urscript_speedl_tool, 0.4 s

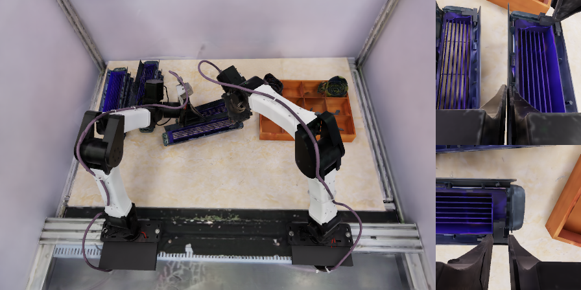R 16 834 554, -13 90 42, 97 3 25, 18. L -107 860 582, 94 29 16, 24 -26 -93, 4. Camera 956, -5 88 48, 100 6 0

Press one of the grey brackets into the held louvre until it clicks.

speedl(in_tool([-0.015, 0.000, 0.017, -0.02, -0.06, -0.01]), a=5) # right
rq_move(255) # right
speedl(in_tool([0.000, 0.000, 0.000, 0.00, 0.00, 0.00]), a=5) # left
rq_move(255) # left
